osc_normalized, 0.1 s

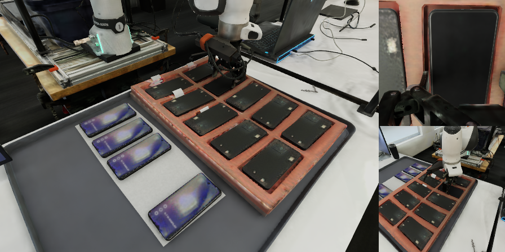R 500 114 39, -2 0 -100, -100 9 2, 88. Camera 858 -480 466, -47 54 -69, 74 67 2

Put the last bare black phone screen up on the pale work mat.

[0.000, 0.000, 0.000, 0.000, 0.000, 0.000, -1.00]
